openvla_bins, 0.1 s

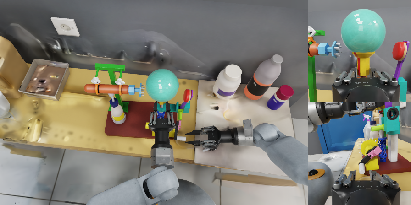R 139 147 989, -97 8 23, 7 -82 57, 35. L 27 -10 881, 1 -88 47, 100 1 0, 32. Camera 991, 0 -46 -89

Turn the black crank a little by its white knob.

123 128 129 128 128 128 84 128 128 128 128 128 128 0
